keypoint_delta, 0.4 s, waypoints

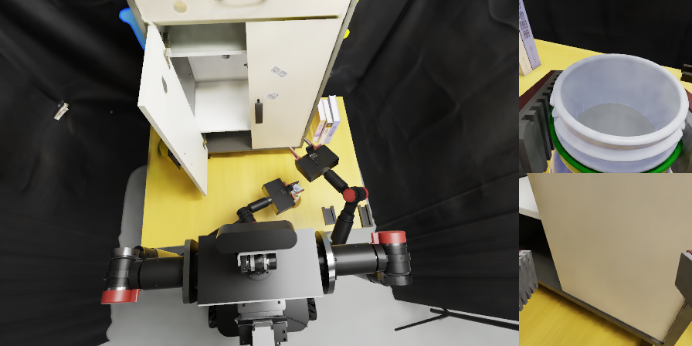R 160 973 501, -53 26 80, 83 1 55, 70. L 177 1154 381, 85 26 46, 47 0 -88, 37. Camera 1346, 0 93 36, 100 0 0

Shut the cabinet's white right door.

L501516500498501503502500495
